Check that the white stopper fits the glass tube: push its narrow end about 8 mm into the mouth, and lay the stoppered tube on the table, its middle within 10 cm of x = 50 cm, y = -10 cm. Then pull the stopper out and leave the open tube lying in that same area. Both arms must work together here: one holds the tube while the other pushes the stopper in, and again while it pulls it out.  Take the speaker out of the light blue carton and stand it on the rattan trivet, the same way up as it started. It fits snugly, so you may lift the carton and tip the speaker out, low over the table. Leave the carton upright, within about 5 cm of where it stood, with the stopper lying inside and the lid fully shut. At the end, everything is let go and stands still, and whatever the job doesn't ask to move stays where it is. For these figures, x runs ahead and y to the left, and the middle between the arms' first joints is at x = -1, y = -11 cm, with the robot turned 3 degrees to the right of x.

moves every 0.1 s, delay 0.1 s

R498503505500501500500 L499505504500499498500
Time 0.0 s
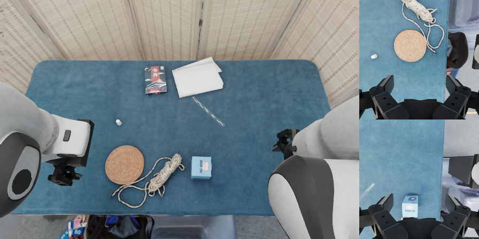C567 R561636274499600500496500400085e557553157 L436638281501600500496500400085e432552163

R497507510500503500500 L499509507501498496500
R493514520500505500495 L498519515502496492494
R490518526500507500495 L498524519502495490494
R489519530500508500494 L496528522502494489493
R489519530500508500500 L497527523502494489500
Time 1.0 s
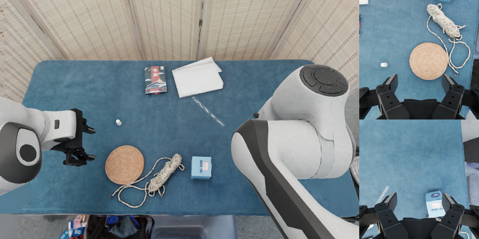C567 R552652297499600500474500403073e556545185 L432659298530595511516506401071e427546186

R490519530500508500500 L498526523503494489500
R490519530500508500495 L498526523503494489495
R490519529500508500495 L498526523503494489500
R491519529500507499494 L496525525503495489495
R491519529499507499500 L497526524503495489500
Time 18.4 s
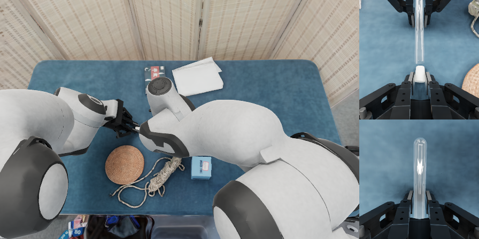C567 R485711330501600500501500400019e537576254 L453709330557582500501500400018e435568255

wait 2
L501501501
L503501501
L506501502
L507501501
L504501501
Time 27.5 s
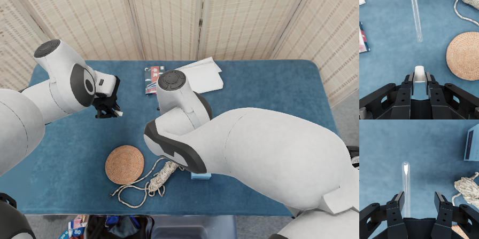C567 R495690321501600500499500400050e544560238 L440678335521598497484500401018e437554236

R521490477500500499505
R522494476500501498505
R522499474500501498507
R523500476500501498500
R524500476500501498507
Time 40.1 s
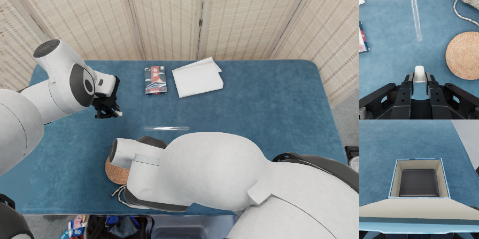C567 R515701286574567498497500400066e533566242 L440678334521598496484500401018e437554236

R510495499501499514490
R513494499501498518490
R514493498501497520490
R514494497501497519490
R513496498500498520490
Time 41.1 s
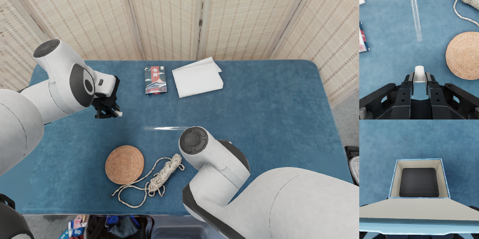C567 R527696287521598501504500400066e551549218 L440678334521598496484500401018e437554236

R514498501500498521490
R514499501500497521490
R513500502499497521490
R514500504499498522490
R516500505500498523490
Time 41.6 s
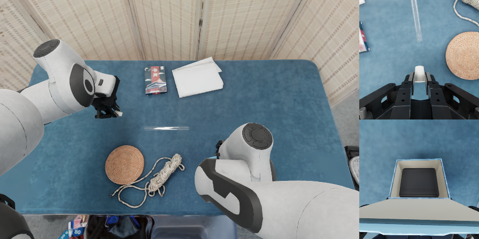C567 R535695287487599498507499400066e554547214 L440678334521598496484500401018e437554236

R516502505500498523490
R515503505500499522490
R514505504499499521490
R514505505499499521490
R515505504499499520490
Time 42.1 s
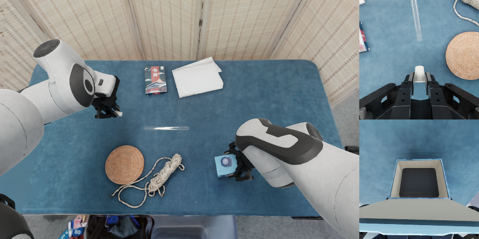C567 R542697288450586495510500400066e562550221 L440678334521598496484500401018e437554236

R515501505499500520490
R514498504499500520490
R513496504499500520490
R515496503499500520490
R514496502498499520490
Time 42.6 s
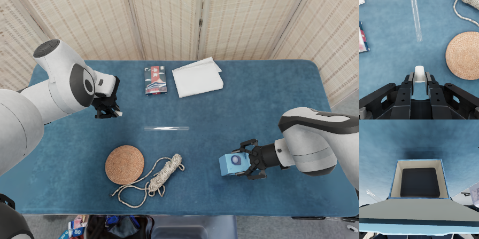C567 R549696290422562493510501400066e575557232 L440678334521598496484500401018e437554236

R514496502498499519490
R514498503498499519490
R513499502499500519490
R511499501499500515490
R508500501499499510490
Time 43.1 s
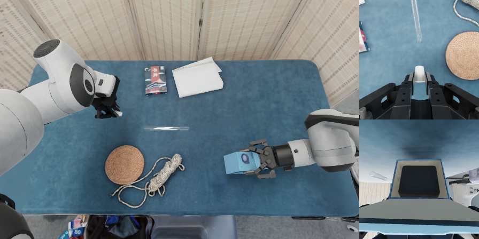C567 R555694290406532491509501400066e590569241 L440678334521598496484500401018e437554236

R503499500499499503490
hold
R497503498
R493502499
R485503499500500497490
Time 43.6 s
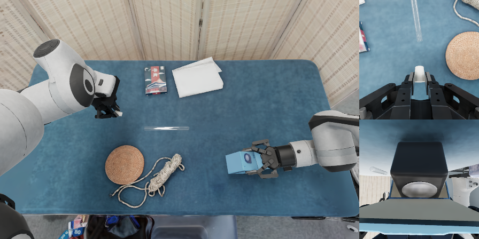C567 R556693290404526490510501401066e593572243 L440678334521598496484500401018e437554236

R480502499500500496490
R477502497500500495490
R478502498500500494490
R479504498500500492490
R477503498500500491490
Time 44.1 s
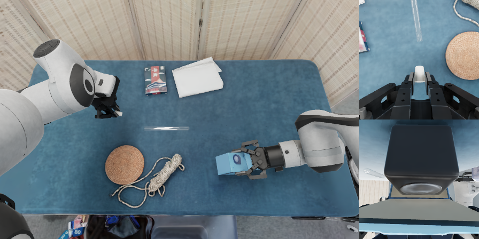C567 R545694289407535490511501401066e586567241 L440678334521598496484500401018e437554236

R477503498500501491490
R480503498500501491490
R487503498500501494490
R490502499500500495490
R491503500500501496490
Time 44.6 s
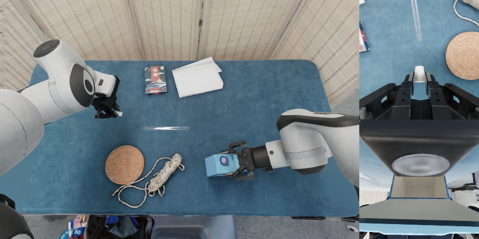C567 R536694288411545491511501401066e578561238 L440678334521598496484500401018e437554236

R491503499500501495490
R491502499500500496490
R494502499499500496490
R494502500499501497490
R493502499500500497490
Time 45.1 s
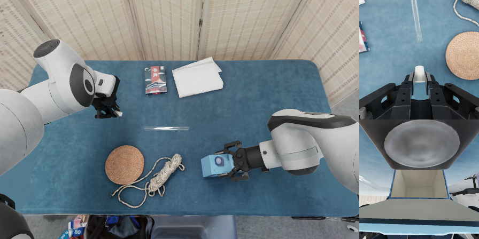C567 R532695288414551491511500401066e574559236 L440678334521598496484500401018e437554236

R493502499500500497490
R498502501
hold
R501502500
R501502499
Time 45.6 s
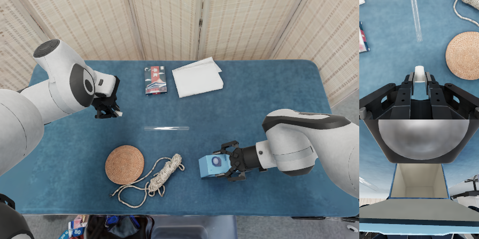C567 R530695288416553491511500401066e572558235 L440678334521598496484500401018e437554236

hold
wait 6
R498497500500500498490
R495493500500500496490
R491486499501500492490
R488482498501500490490
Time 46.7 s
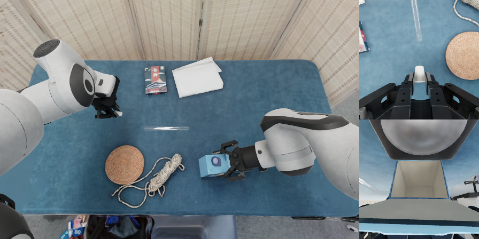C567 R529694288418556491511500401066e571556233 L440678334521598496484500401018e437554236

R490486497501500492490
R493490498500500495490
R499498499483515497490
R501499499466529497490
R500499498460533497490
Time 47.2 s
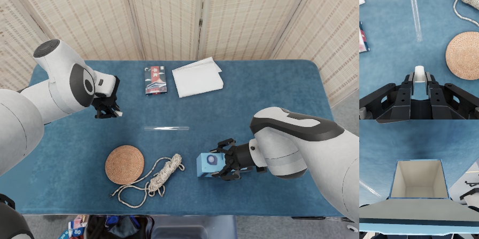C567 R526689288424564493495483402066e564551225 L440678334521598496484500401018e437554236

R499499499460533497490
R499498499460533497490
R500498500460533497490
R500498500460534497490
R500499500460534497490
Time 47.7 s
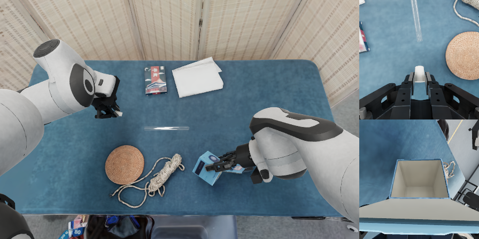C567 R526689287424564492444428459066e563551225 L440678334521598496484500401018e437554236

R499499499460533497490
R500499499460533497490
R500498499460533497490
R500498499460533497490
R499498499460534497490
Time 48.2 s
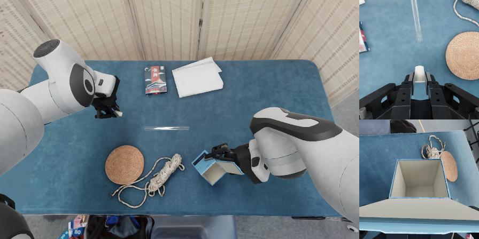C567 R526689287424564492445442561066e563551225 L440678334521598496484500401018e437554236

R500498500460534497490
R500499499460533497490
R500499499460533497490
R498504499477519498490
R497508499494504499490
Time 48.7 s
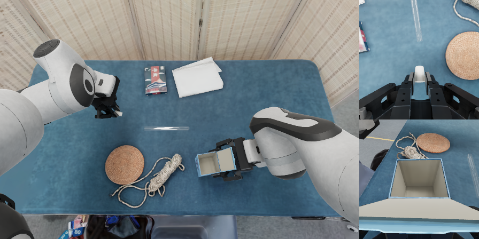C567 R525689287424564492488497599066e562551225 L440678334521598496484500401018e437554236

R494519499
R492525500
R492525501
R494521501
R497514501
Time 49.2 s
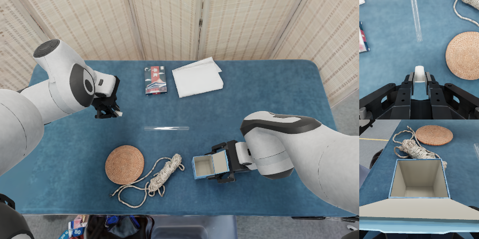C567 R522699287424565491489501599066e563555233 L440678334521598496484500401018e437554236

R499512500
R499508500
R500505501
R499502501501500500519
R500501501501501500519e495500501
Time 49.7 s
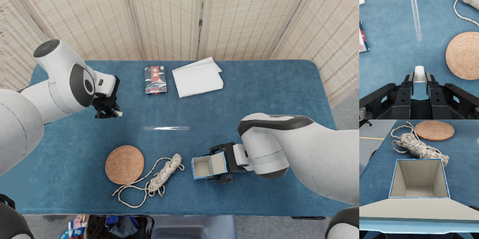C567 R522704287424565492489500599066e564558238 L440678334521598496484500401018e437554236

R500501500500501500519
R499500499500500500512
hold
hold
hold
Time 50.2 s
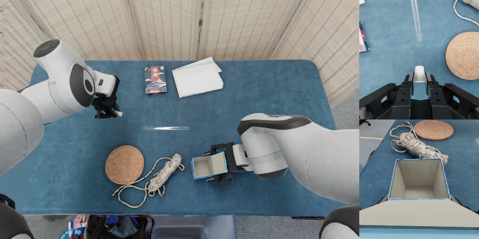C567 R522704287424565492490500600085e563558237 L440678334521598496484500401018e437554236

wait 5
R507493500
R513487501
R526475502
R533468502
R536473501
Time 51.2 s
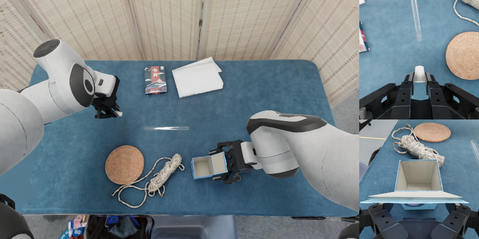C567 R529697288424565493490499599085e564555233 L440678334521598496484500401018e437554236

R533483501
R518496500
R519501503500499498500
R525503503500499497500
R535504504
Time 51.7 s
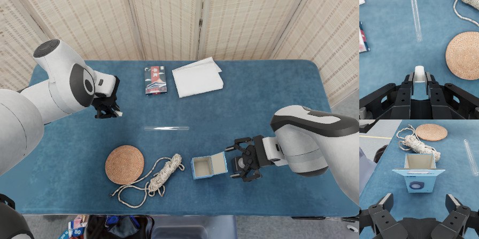C567 R544691289426567492489499599085e567553227 L440678334521598496484500401018e437554236

R535504503500500499500
R532504504500499498500
R527503504
R519501503500500499500e499503507
R516502501e498503507
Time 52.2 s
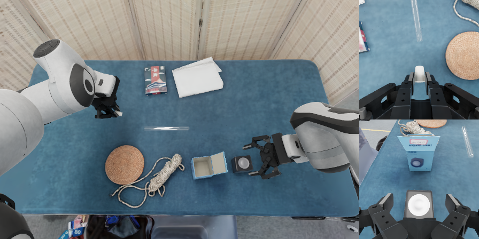C567 R559693291428569493489499599085e571554230 L440678334521598496484500401018e437554236

R512502502500499498500
R513502503
R514502502
R509502501
R505502501
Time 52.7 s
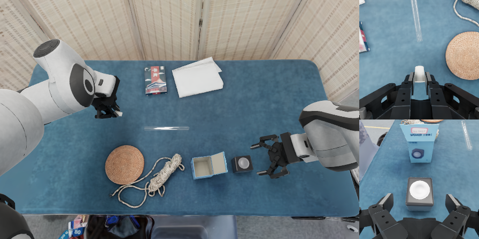C567 R566693291429570492489500599085e571555231 L440678334521598496484500401018e437554236

R505501502
R507501501
R509501502500500499500
R507502501e496502505
R503501501e495501505
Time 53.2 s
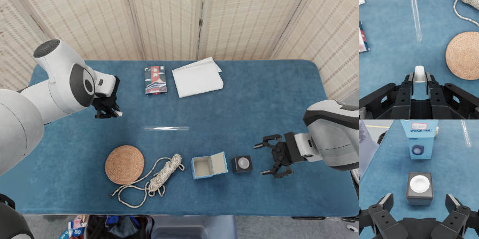C567 R569693292430571492489500599085e572556232 L440678334521598496484500401018e437554236

hold
R500501502
R501501501
hold
hold
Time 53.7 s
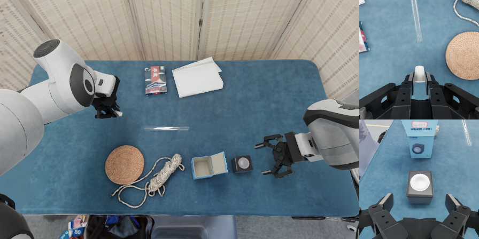C567 R570694292430571492489500599085e571556233 L440678334521598496484500401018e437554236

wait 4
R497504500
R494508500
R489516499
R485521499500501500500
R484522499
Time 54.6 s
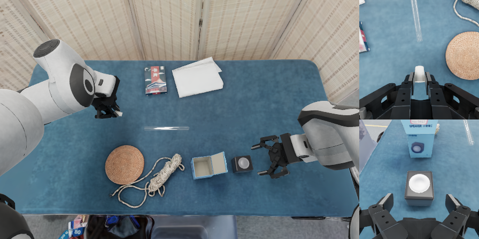C567 R566698292430571492489500599085e571558236 L440678334521598496484500401018e437554236

R485520499
R487515499
R488512499e491505509
R491508500e491504507
R493506500
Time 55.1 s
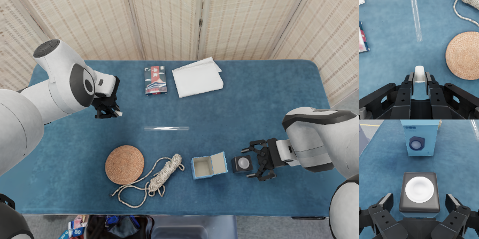C567 R559707291430571493489500599085e569561241 L440678334521598496484500401018e437554236

R498503500500501500460
R501501499500501500460
R501500499500500500460
R499500499500500500460
R499500499500500500460
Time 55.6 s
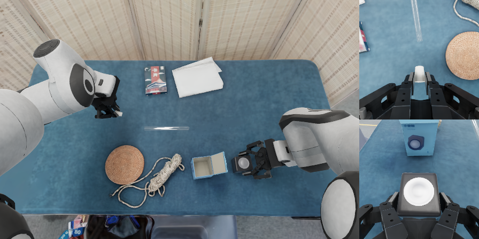C567 R558707291429570493490500600059e567562242 L440678334521598496484500401018e437554236

R500500499500500500460
R500500500500500500460
R500500500500500500460
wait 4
R503492500
R506484500
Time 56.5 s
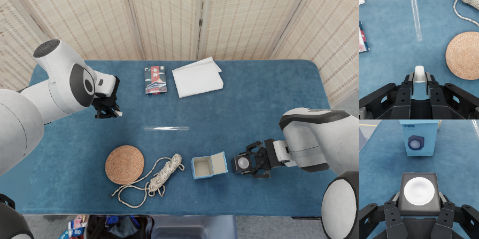C567 R558707291429570493490500599055e568561242 L440678334521598496484500401018e437554236

R508477500
R508476500
R504488499
R500496500
hold
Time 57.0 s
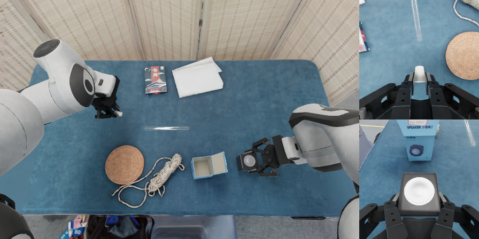C567 R562699291430571493490500600055e568558236 L440678334521598496484500401018e437554236

hold
hold
hold
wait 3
R497496504502498500490
R494493507505495500490
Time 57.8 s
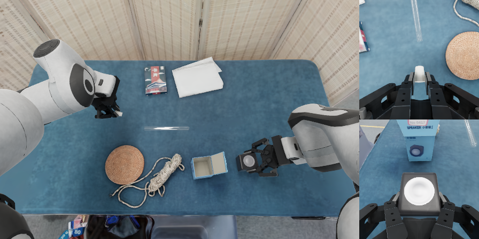C567 R561699292429570493489499599055e567557236 L440678334521598496484500401018e437554236

R488485513509491500490
R484481517512488501490
R482478519513487501490
R482480519514487501490
R482481518514487500490
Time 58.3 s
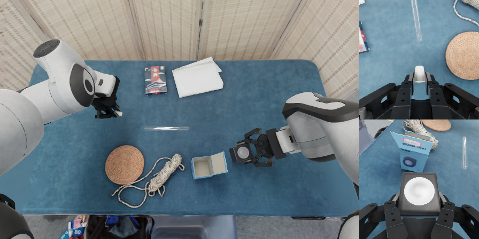C567 R554691299429571493471480594055e565555233 L440678334521598496484500401018e437554236

R481481518514487501490
R478485518514487501490
R475490516513487501490
R472494515513487500490
R471495515514487500490
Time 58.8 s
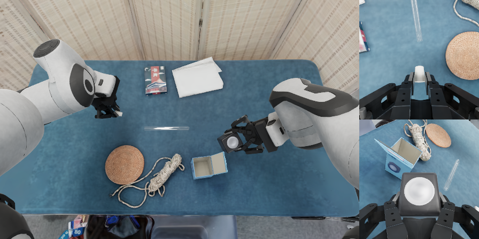C567 R542683308429570493450457576055e562554231 L440678334521598496484500401018e437554236

R471495516515487501490
R472495515514487501490
R472495516514488500490
R472496516514487500490
R472496515514487501490
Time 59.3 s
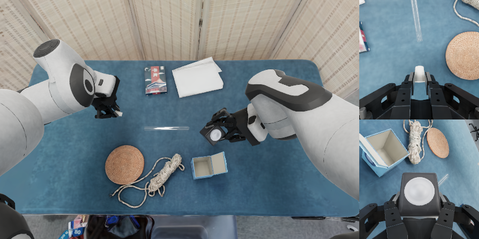C567 R526680315430571494436440548055e558554232 L440678334521598496484500401018e437554236

R473496514514487501490
R473498509514488500490
R473500501514487500490
R474502495514487500490
R476503492514488501490
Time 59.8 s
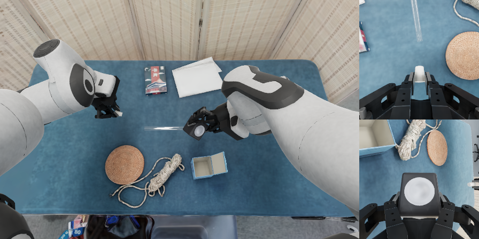C567 R511679319430571495429431514055e554555233 L440678334521598496484500401018e437554236

R476503491514488500490
R475503490514487500490
R475502491514487500490
R476502491514487501490
R476503491515487500490
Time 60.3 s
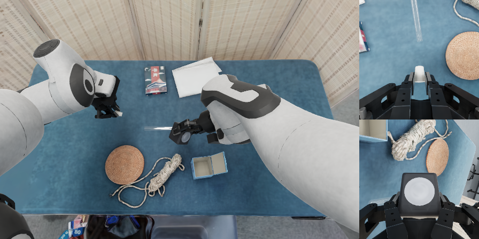C567 R498680314430571495432430479055e551554231 L440678334521598496484500401018e437554236

R475503491515488500490
R475502491514488500490
R476502491514487500490
R476503492514487500490
R475504492514488500490
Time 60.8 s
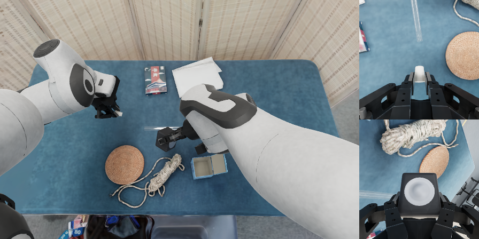C567 R483681308430571496444441443055e547554230 L440678334521598496484500401018e437554236

R472507490514488500490
R471507490514487500490
R470509490514487500490
R470509491514488500490
R469509491514488500490
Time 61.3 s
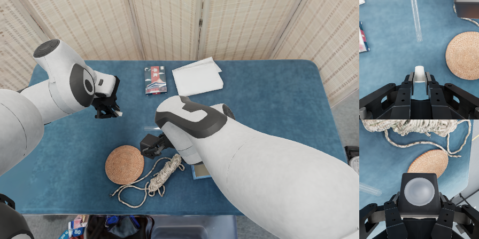C567 R470684302430571497460456420055e543555231 L440678334521598496484500401018e437554236

R469509490514488500490
R468508491514488500490
R469509492514488500490
R471509492513488500490
R475508493511490500490
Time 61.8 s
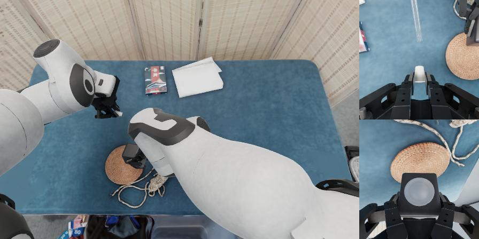C567 R453689296429571498481478404055e537559234 L440678334521598496484500401018e437554236

R482505495508493500490
R487507497507494500490
R490508498507494500490
R492510499506495500490
R493507499505496500490
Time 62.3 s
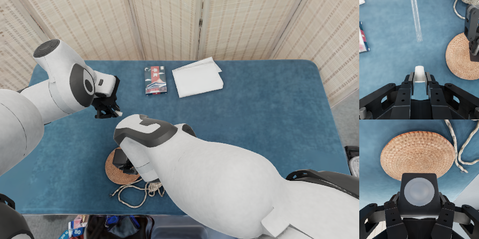C567 R445693293429571498495491401055e533562236 L440678334521598496484500401018e437554236

R495504500504497500490
R497505500504498499490
R499507500504498499490
R499508500503498500490
R499507500502498500490
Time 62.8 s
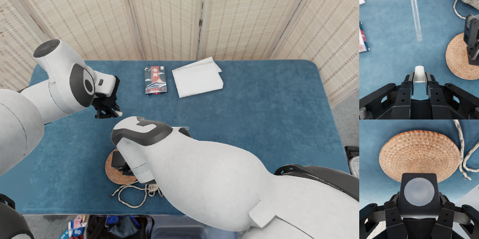C567 R443696292430571498500498400055e531564238 L440678334521598496484500401018e437554236

R500503502
hold
hold
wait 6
R500505499
R500509499
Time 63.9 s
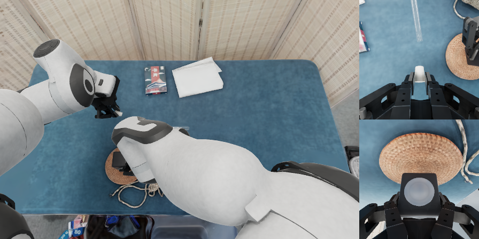C567 R443697293430571499501499400055e530565240 L440678334521598496484500401018e437554236

R500515500
R499516501
R499512502
R499507502
R499502502501500500530
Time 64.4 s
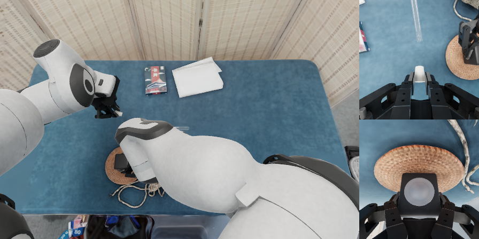C567 R443703292430571498502499400055e529568243 L440678334521598496484500401018e437554236

R499502501501500500530
R499502500500500500530
R499502500500500500523
R499502500500500500515
R500502501500500500506
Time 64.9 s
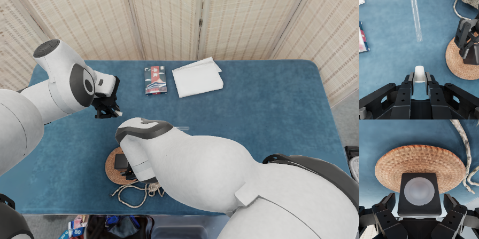C567 R443703292430571499502500400082e529568243 L440678334521598496484500401018e437554236

hold
hold
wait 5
R507493500
R514486499
R523477499
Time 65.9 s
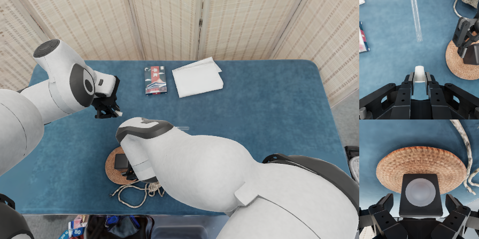C567 R445701293430571499502500400085e530566241 L440678334521598496484500401018e437554236

R527473498
R527474498
R527475498
R527475498499501499500
R528474499
